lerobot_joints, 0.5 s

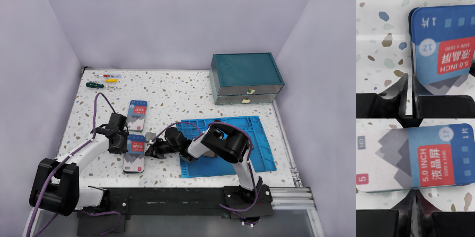R joints 54 121 48 50 -30 -11, 221 128 24, 8 94 -34, 100 -9 -1, 4. L joints -19 78 40 -34 -6 -13, 231 235 47, 33 -2 -94, -8 -100 -1, 4. Camera -158 30 957, 51 -6 -86, -8 -100 2
{"right_j1.pos": 53.7, "right_j2.pos": 120.9, "right_j3.pos": 48.2, "right_j4.pos": 50.3, "right_j5.pos": -29.7, "right_j6.pos": -10.9, "right_grip.pos": 5, "left_j1.pos": -18.6, "left_j2.pos": 77.9, "left_j3.pos": 40.2, "left_j4.pos": -33.6, "left_j5.pos": -5.5, "left_j6.pos": -12.9, "left_grip.pos": 4}

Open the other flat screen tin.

{"right_j1.pos": 53.7, "right_j2.pos": 120.9, "right_j3.pos": 48.2, "right_j4.pos": 50.1, "right_j5.pos": -29.7, "right_j6.pos": -10.9, "right_grip.pos": 5, "left_j1.pos": -20.3, "left_j2.pos": 76.8, "left_j3.pos": 42.8, "left_j4.pos": -35.7, "left_j5.pos": -6.4, "left_j6.pos": -13.9, "left_grip.pos": 6}
